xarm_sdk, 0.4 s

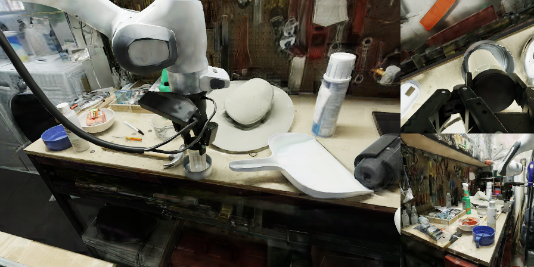R 388 -450 92, 1 0 -100, 41 91 0, 49. Camera -53 -614 453, 79 26 -56, 27 -96 -6
arm.set_servo_cartesian([387.9, -450.3, 92.4, 179.8, 0.5, 155.5])
arm.set_gripper_position(473)

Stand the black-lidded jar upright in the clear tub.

arm.set_servo_cartesian([389.6, -452.7, 89.2, 179.7, -0.2, 155.7])
arm.set_gripper_position(82)
